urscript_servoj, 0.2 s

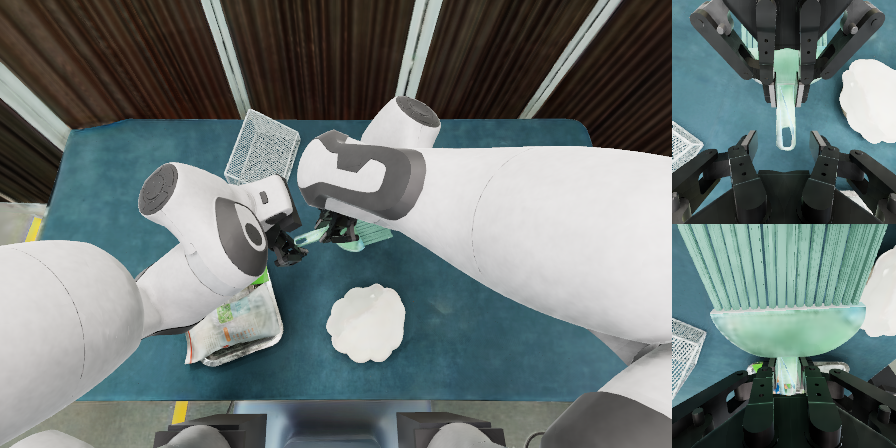R joints 5 7 18 -137 37 138 18, 425 6 144, -15 41 -90, -94 -35 0, 20. L joints -31 -6 8 -155 -55 158 52, 407 63 151, 15 -41 -90, -94 -34 0, 55. Camera 138 -15 843, 39 0 -92, -1 -100 0
servoj([0.0934, 0.1160, 0.3102, -2.3957, 0.6523, 2.4150, 0.3130]) # right
rq_move(194) # right
servoj([-0.5338, -0.1134, 0.1373, -2.7094, -0.9604, 2.7603, 0.9146]) # left
rq_move(90) # left

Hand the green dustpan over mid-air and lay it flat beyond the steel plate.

servoj([0.0724, 0.0864, 0.2969, -2.4458, 0.6714, 2.4145, 0.2592]) # right
rq_move(241) # right
servoj([-0.4880, -0.2042, 0.1373, -2.7422, -0.8262, 2.7109, 0.8153]) # left
rq_move(91) # left
